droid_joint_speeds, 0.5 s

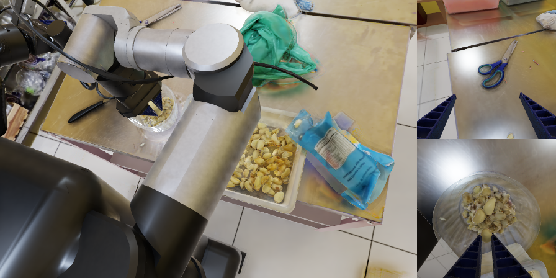R joints -92 -26 76 -98 -83 88 -67, 295 14 64, 1 0 -100, 94 -35 1, 16. L joints -3 28 23 -126 48 73 101, 440 311 126, 79 -23 -57, -27 -96 3, 103. Camera 89 -343 743, 24 27 -93, 34 -92 -19

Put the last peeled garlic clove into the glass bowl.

[0.06, 0.03, 0.06, 0.04, 0.07, -0.07, -0.04, 0.72, 0.00, 0.00, 0.00, 0.00, 0.00, 0.00, 0.00, 0.00]
